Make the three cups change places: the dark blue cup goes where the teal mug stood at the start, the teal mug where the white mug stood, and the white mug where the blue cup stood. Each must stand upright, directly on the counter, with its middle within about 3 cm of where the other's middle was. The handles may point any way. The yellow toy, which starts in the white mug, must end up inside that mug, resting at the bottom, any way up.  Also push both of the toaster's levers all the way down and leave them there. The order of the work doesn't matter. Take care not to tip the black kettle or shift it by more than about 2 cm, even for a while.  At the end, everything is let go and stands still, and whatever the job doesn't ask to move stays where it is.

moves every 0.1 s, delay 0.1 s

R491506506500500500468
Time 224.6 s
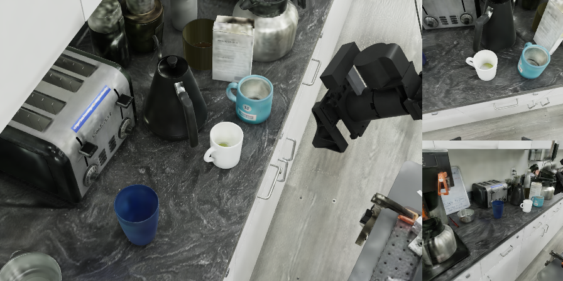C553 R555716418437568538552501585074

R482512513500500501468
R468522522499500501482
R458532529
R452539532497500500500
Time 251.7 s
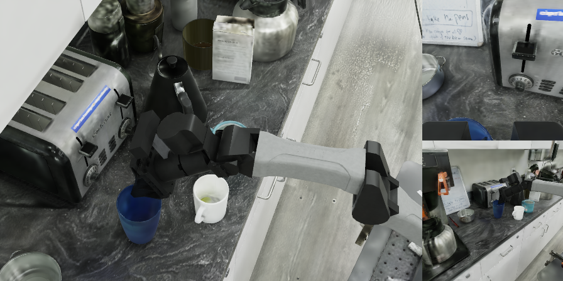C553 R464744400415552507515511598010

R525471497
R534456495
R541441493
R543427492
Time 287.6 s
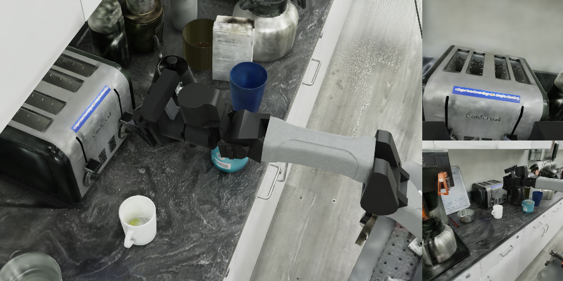C553 R463722427413521544540482590038

R522502465479486488527
R520492471483489492515
R515491481488493495500
R512496489492496496500
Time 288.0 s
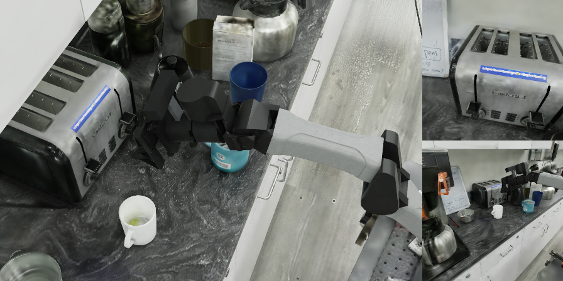C553 R467724418411537528528495596074

R509500494494498497500
R508502497495499497500
R507500499496499498500
R506499499497499499500
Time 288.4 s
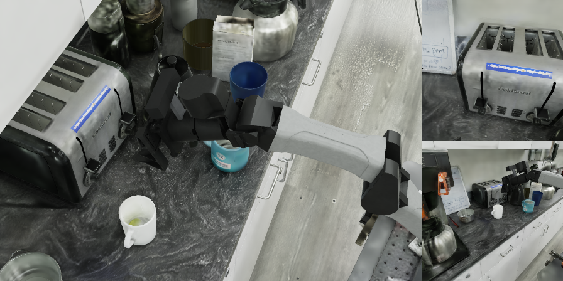C553 R469724416412540524526498597074

R505496500
R503495500
R503494499
R502494498
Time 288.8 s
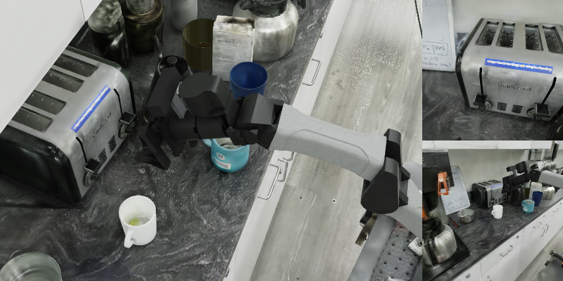C553 R469725416412542523525500597074

R502494499
R501496499
hold
R499502500
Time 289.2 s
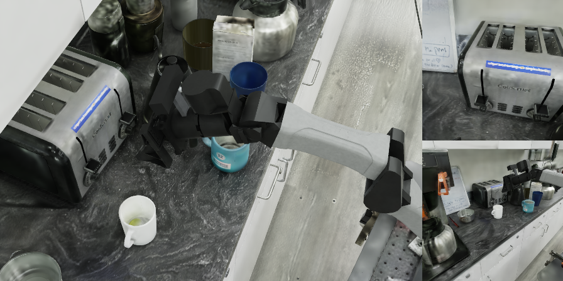C553 R470723416412541523525500597074

R498503500
R498501501
R498499500
R498499500
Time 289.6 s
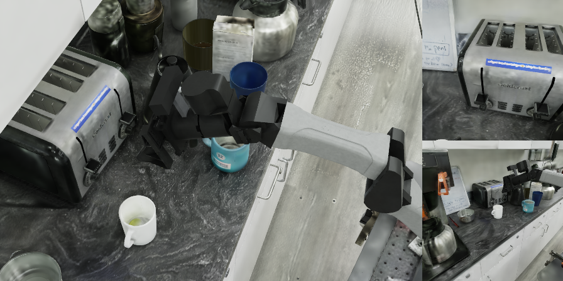C553 R470724416412542523525500597074

R498499500
R498499501
R498499501
R498499501
R498499500
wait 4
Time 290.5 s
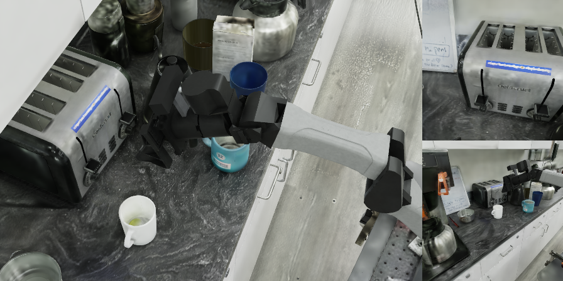C553 R470723416412541523525500597074

hold
hold
hold
hold
R500502501
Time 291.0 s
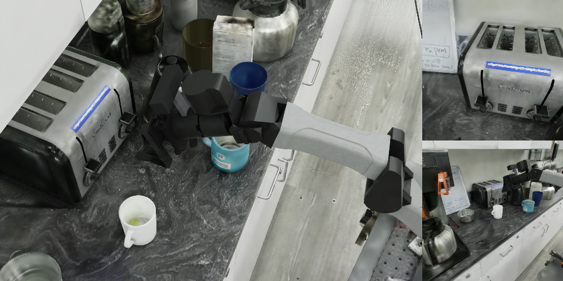C553 R470723416412541523525500597074

done
